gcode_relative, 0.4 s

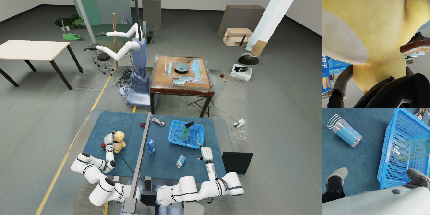R 328 -393 201, 43 39 -82, 88 1 47, 106, tips 0 67 144, -10 161 153, -14 80 84, -31 80 76, -48 86 70. L 455 334 169, 60 -60 -53, 78 59 21, 76, tips 18 78 137, 32 148 146, 27 79 93, 41 82 81, 57 89 63. Camera -101 -62 1304, 64 0 -77, 2 -100 2

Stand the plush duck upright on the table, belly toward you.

T2 G91 G1 X-33.2 Y4.4 Z11.4 A-13.9 B-17.8 C10.3 S33.0
